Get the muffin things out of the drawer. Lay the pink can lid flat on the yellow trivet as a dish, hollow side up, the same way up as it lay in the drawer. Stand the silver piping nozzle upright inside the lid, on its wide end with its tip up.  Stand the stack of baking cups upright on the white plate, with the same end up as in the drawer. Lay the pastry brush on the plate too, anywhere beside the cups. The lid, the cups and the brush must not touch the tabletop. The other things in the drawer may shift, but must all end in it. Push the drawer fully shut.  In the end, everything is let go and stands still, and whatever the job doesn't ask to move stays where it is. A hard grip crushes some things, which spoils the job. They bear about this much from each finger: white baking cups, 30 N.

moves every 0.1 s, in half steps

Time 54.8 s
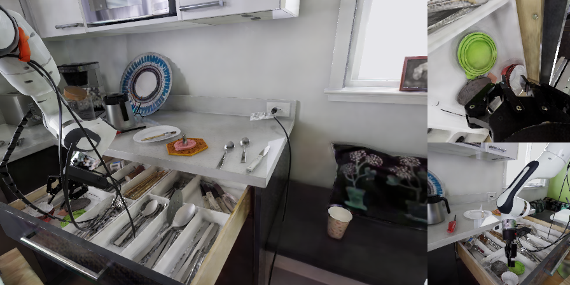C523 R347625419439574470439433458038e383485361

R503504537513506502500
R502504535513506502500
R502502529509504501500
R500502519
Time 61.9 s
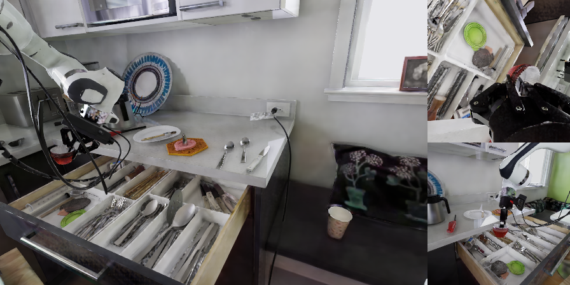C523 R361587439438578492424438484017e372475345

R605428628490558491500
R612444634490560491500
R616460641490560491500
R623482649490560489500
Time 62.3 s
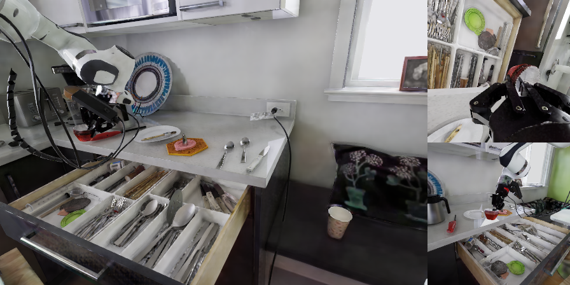C523 R377572458443581510420442514017e375476346

R632500655492560488500
R634518660493562486500
R634530662493562486500
R631542664493560486500
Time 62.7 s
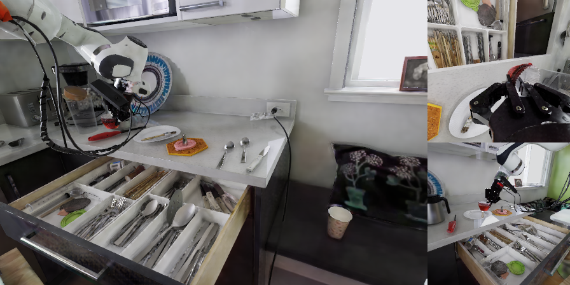C523 R393569475451584523425446538017e382480353

R631550664495560485500
R629562666497558484500
R629572666497556484500
R616592658497544486500
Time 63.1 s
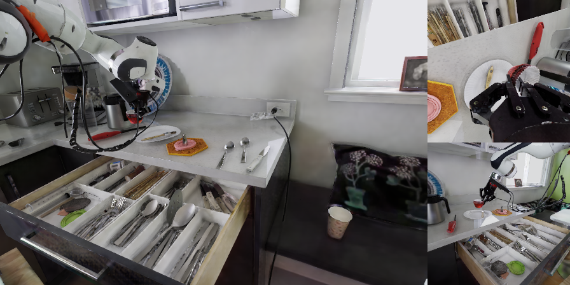C523 R412572497466587535438451562017e389490365

R603610652498532488500
R575622615497520492500
R553624583497510492500
R534610554499506492500
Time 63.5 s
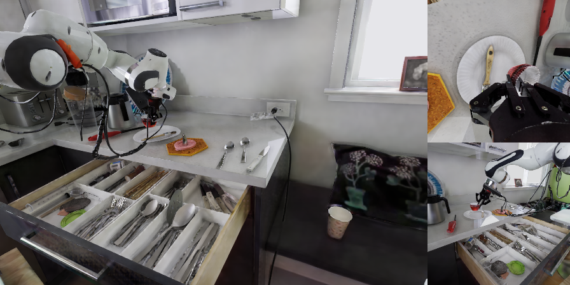C523 R420583511470587538445452568017e394503377

R525590536499502490500
R520566525499502490500
R517548517499500490500
R516542515499500490500
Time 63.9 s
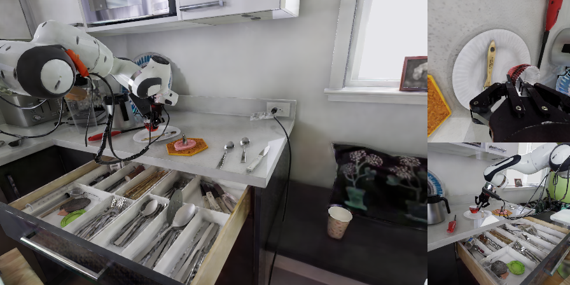C523 R421588513470587538446451568017e396507379

R515540514499500490500
R515542512497500491500
R515544512497500491500
R512540510497500492500
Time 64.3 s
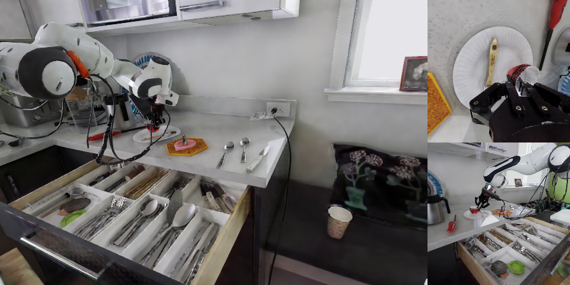C523 R422589513471588538445453568017e396508380

R508530510
R505514507
R503500503
R504492499
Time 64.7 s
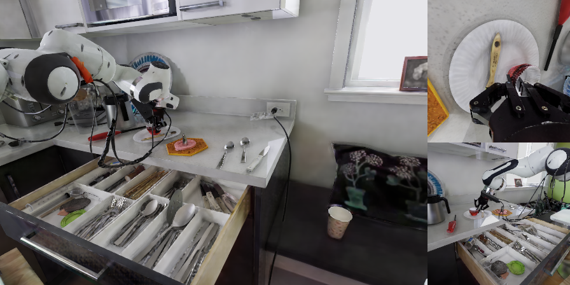C523 R423594515474589538444454569017e396511382

R501492496
R500496494
R497500492
R497500492
R497500492
R497500492
R497500492
R497500492
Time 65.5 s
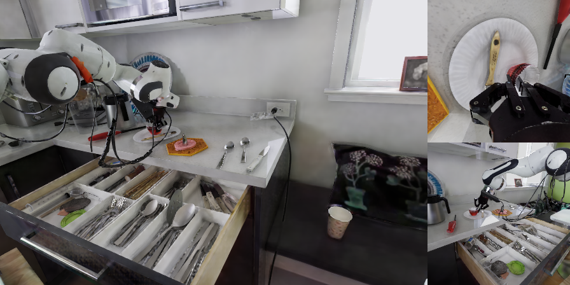C523 R423593515474589538444454569017e396511382

R497500492498500501520
R497500492498500501520
R497500492498500501517
R497500492500500500507
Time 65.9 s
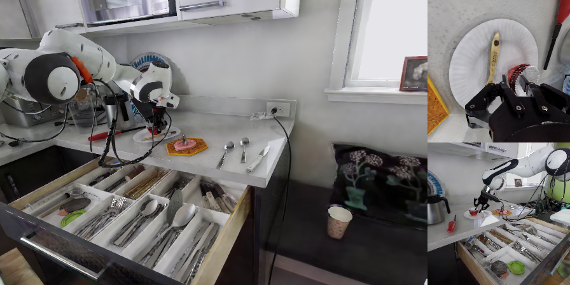C523 R423593515474589538444454569037e396511382

R498498494
R499498496
R499496498
hold
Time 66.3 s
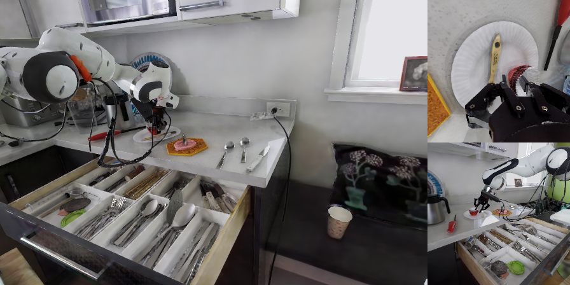C523 R423593514474589537444455569037e395510381

hold
hold
R501500504
R508474493
R517446481
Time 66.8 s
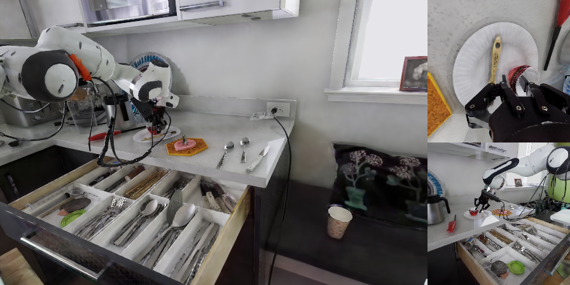C523 R423592514474589537444455569037e395508380

R524414462
R529394443
R517402398495492504464
R507420364493486505463
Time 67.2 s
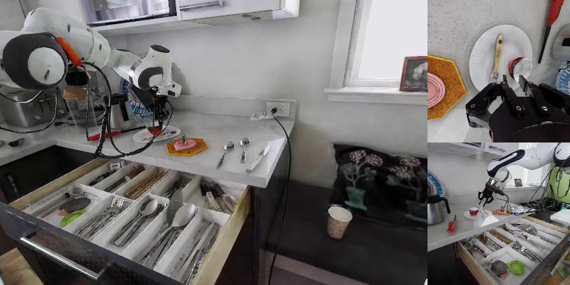C523 R430578506476590538444456570029e395500374

R495448332493480505467
R485468314493476505477
R478480302493476505487
R476484301493476505500
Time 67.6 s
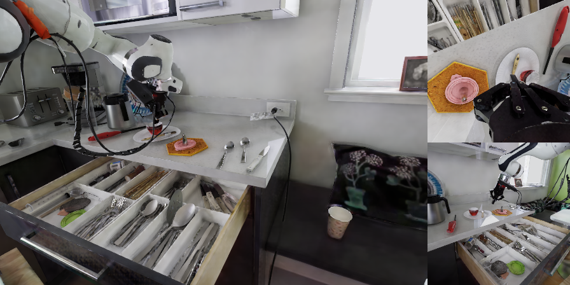C523 R432574481473591531438459567001e391487359

R476486301495476504500
R479486304497476503500
R485488308501478502500
R488488311503480501500
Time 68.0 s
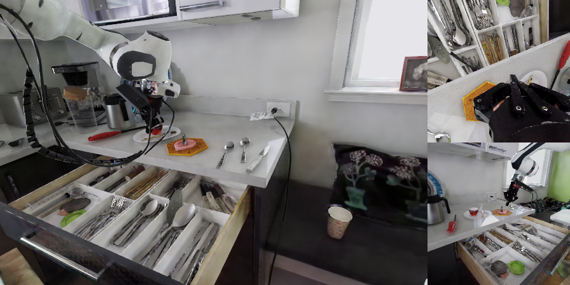C523 R432574451470592524433462563001e382477344

R492492316504480501500
R495492319504480501500
R499496324506482500500
R502498327508482497500
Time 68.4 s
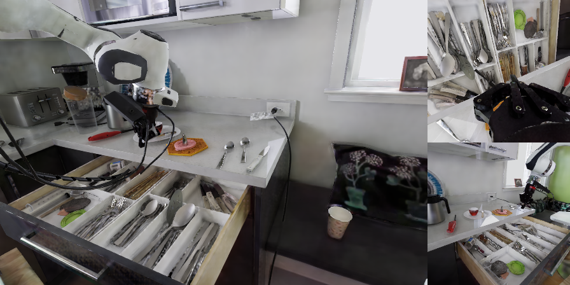C523 R434575426469593520429463559001e373472333

R505502330508482497500
R508504332509482497500
R515508333509482495500
R520512331508482493500
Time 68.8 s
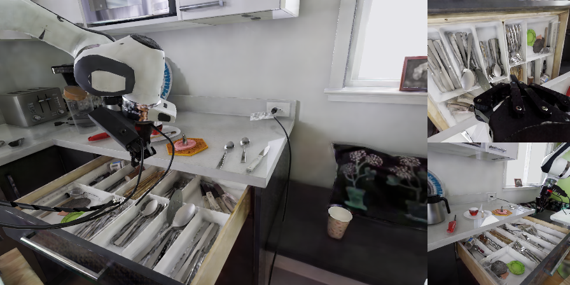C523 R435579399468592521426462555001e364471324

R525516332507484491500
R529518332507484491500
R534520335509486490500
R540524337510486488500
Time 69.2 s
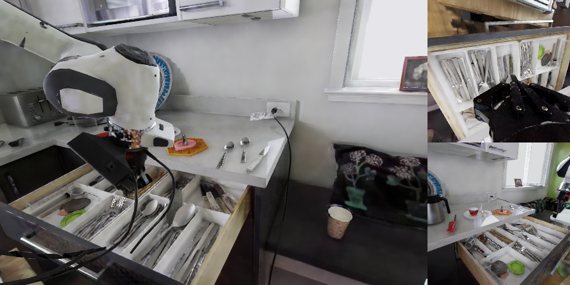C523 R439585369469592522422462550001e358471317

R545526340510486488500
R551530340510486486500
R556540342510488486500
R561550342507488485500
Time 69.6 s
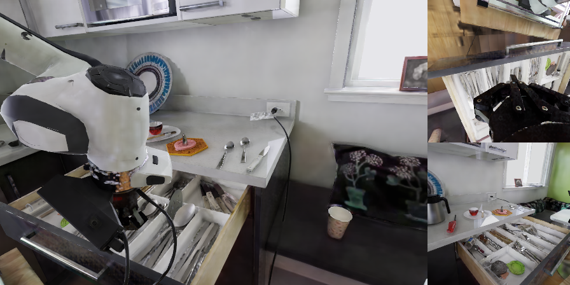C523 R442592344471592526419462546001e357471314

R559586367506488487500
R558618390504490488500
R552648432499490492500
R550664467499492496500
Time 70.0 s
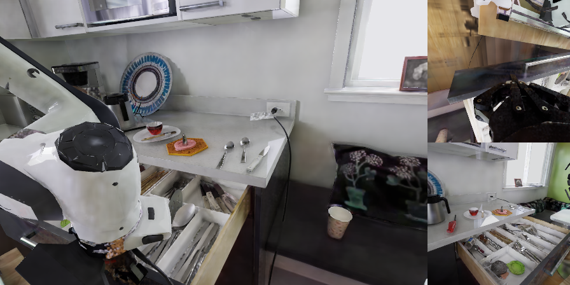C523 R444607329475593529417464543001e367471315

R548644491499492498500
R549622500497492497500
R549576501499494496500
R554538502498494494500
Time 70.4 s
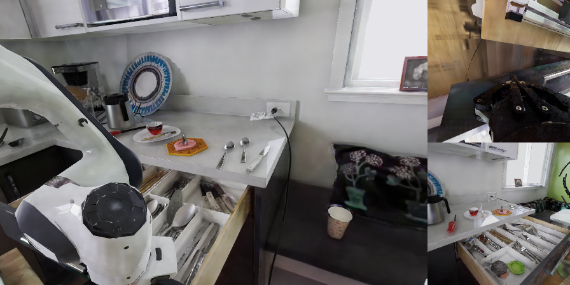C523 R443624328473592528417463543001e384473320

R556510503500494494500
R557498505501496491500
R554496508501496491500
R551496507501496491500
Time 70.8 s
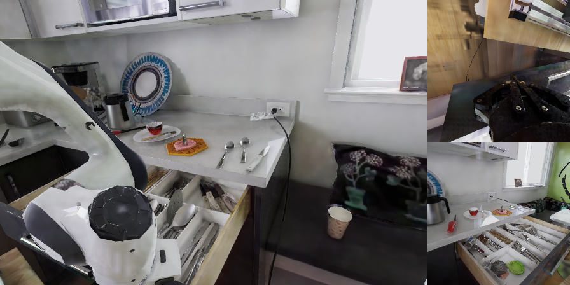C523 R446625328474593527417464542001e387474322

R544500505502496493500
R531502504
R515506501
R504506499
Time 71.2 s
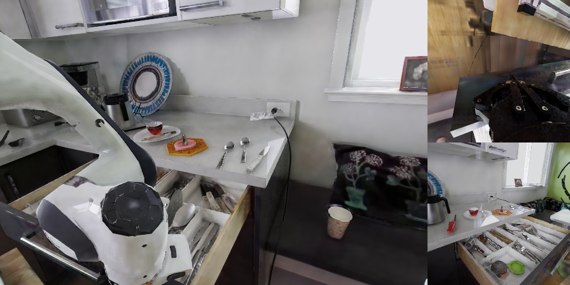C523 R451625329476593527415466541001e389475322

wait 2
R498496501
R498496501
R498496501
R498496501
R498496501
R498496501
R498496501
R501494510
R507494521502502499500
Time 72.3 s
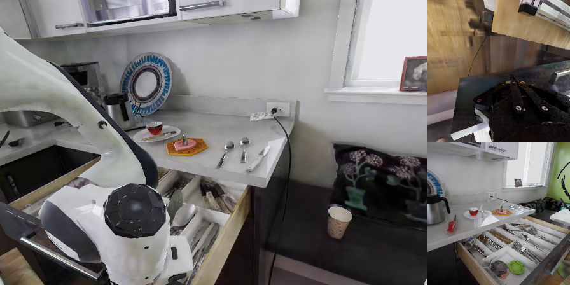C523 R451626329475593527415466540001e390475323

R511496530504502499500
R513496536
R515498537504502499500
R517500534
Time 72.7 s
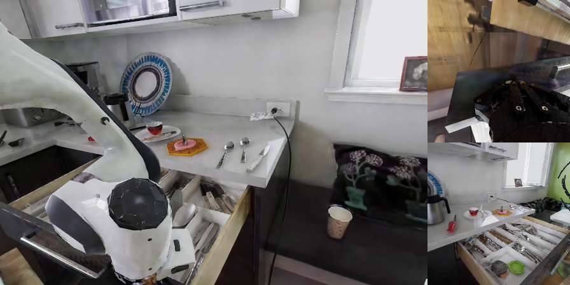C523 R452625333476593529415466540001e389475324

R519500536504502499500
R524500544506502498500
R533502563509504495500
R540504577513504493500
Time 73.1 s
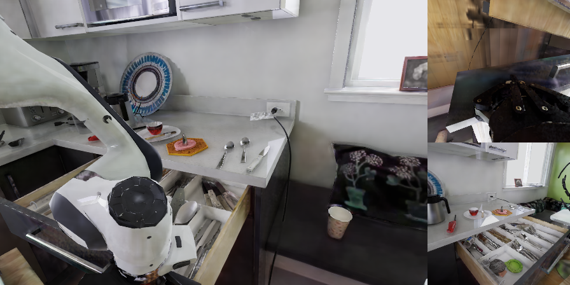C523 R453625336478592532416466541001e389475324

R549508597516504492500
R557508613521506493500
R565510628523506492500
R568512637524506491500
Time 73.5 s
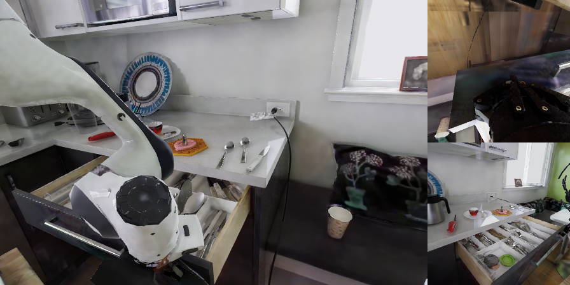C523 R459625348485590541416466542001e392477327

R569514641524506489500
R569516641524506489500
R569518639524506489500
R568518637526506489500
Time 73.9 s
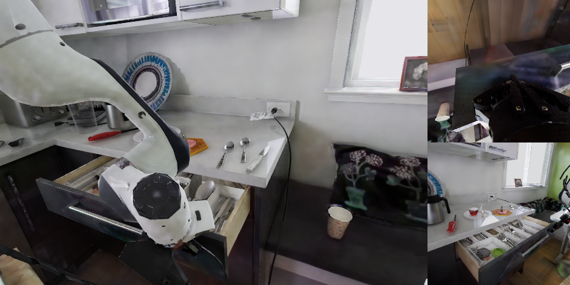C523 R469626369494584554416467542001e398480332

R567520635526506491500
R567522635526506491500
R567524635524506491500
R568526637524508489500
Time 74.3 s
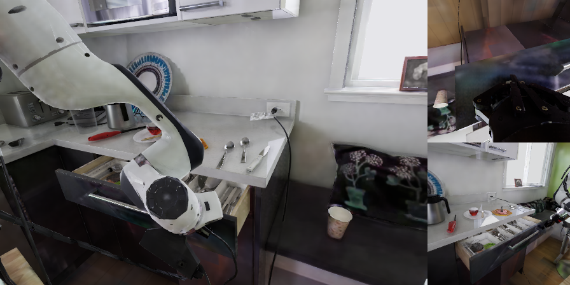C523 R476626384500577564416466542001e403484336

R569526639524508489500
R569528641526508489500
R569528639524506489500
R570530636524506489500
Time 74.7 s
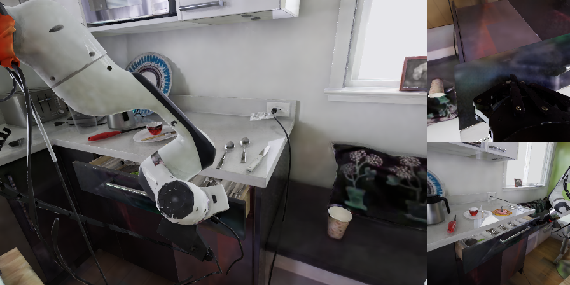C523 R485627404510567573416466542001e410490342

R564528626522506490500
R558528615520504491500
R549526595516504492500
R541526579515502495500
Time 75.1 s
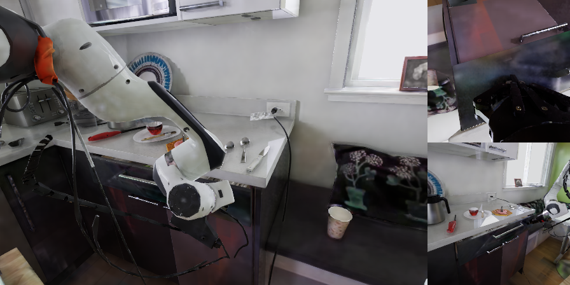C523 R492628419515560579416466542001e415496346

R532524561511502496500
R526522548509500497500
R520518538508500497500
R515516531506498498500
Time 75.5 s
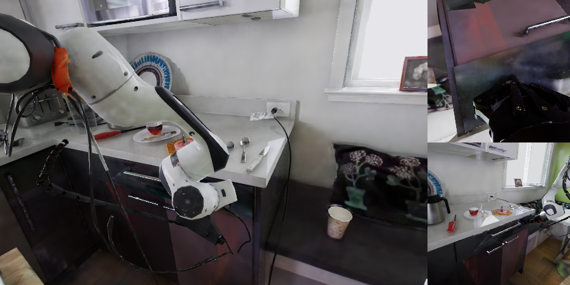C523 R495629423517557580416466542001e418499348

R512514528506498498500
R510512528
R510512528506498500500
R510512528506498500500
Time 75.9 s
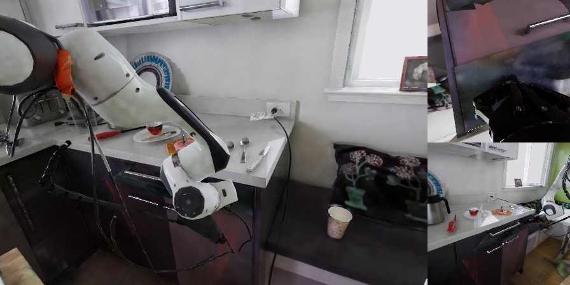C523 R496629424518556581416466542001e418500349

R511512530506498500500
R511512530506498500500
R508512529506498500500
R508510527
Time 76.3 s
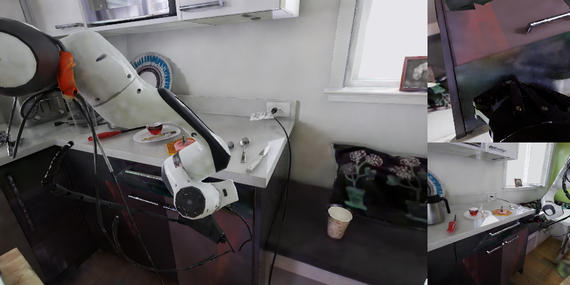C523 R497629425518556581416466542001e419501349

R506510523
R506510521
R506510521
R503510520
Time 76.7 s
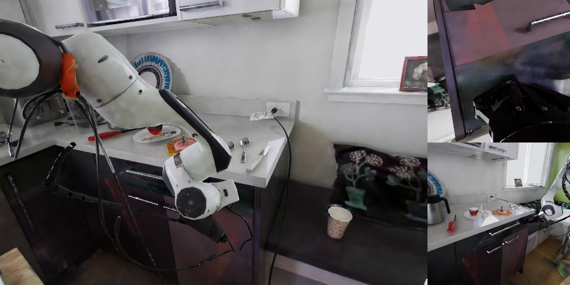C523 R497630427518555581416466542001e419502349

R502508516
R500506513
R500502511
R501500510
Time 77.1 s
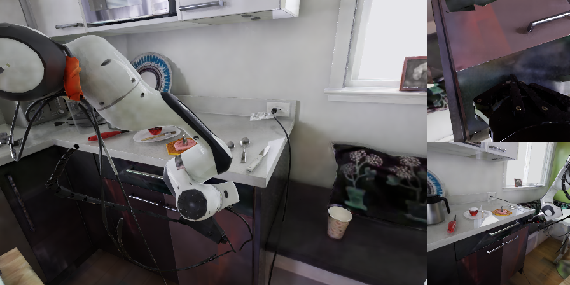C523 R497631427518555582416466541001e420502349

R501498510
R501498510
R501498510
R501498510
R501498510
R501498510
R501498510
R501498510
R486490479
R473484448
R452456407502500499540
R433428367500500500540
R431414359500500500540
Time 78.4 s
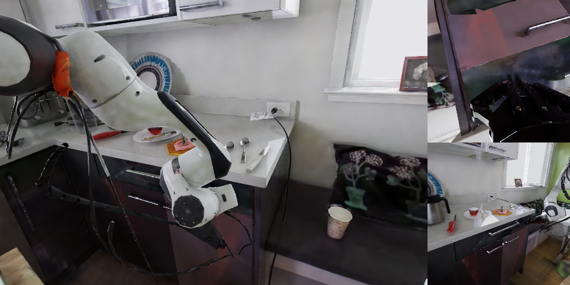C523 R495628420518553583415466541018e418499346

R428408371498500501540
R433432407496498501540
R438458439497496503540
R445478460497494503540
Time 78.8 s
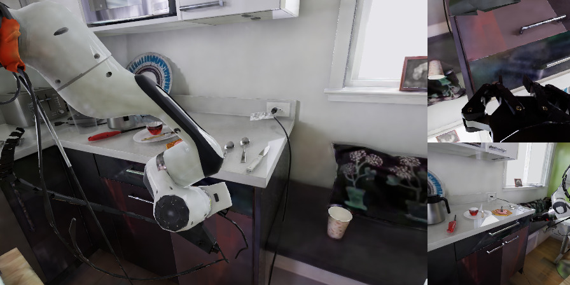C523 R492619410521552583416467542057e411490341

R454492467496494506537
R461496469495494504527
R466496470495496504517
R471494472497498503508
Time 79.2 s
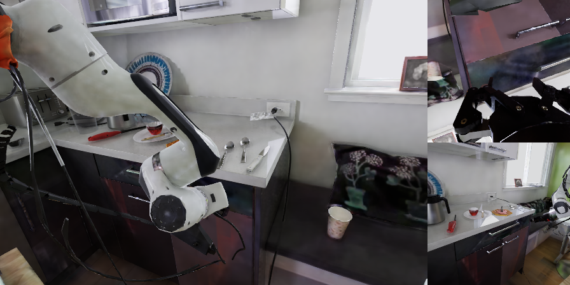C523 R488619408518554582415467541089e410489340

R479492478
R489492487
R496496495
hold
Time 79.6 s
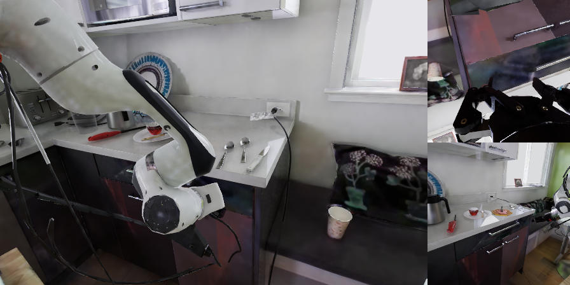C523 R486618405518554582415467541089e408487338

R503504503
R504504505
R504504505
R504504505
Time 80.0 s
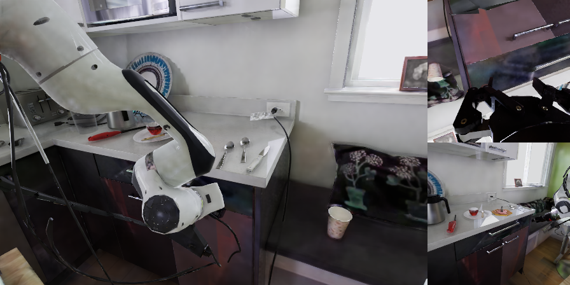C523 R486617405518554582415466541089e408487338

R504504505
R504504505
R504504505
R504504505
R504504505
R504504505
R503506503
R503504503
R503504501
hold
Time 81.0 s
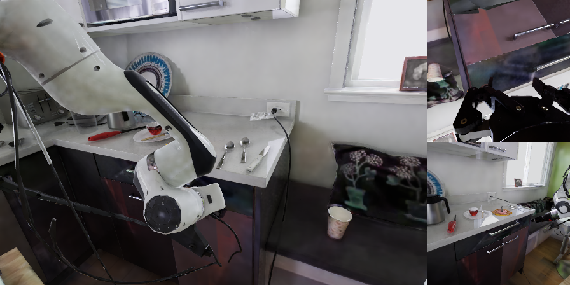C523 R487618406518554582415466541089e408487339

hold
hold
hold
hold
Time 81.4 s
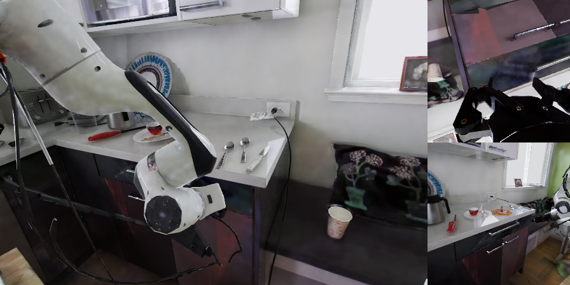C523 R487618406518554582415466541089e408487339

done
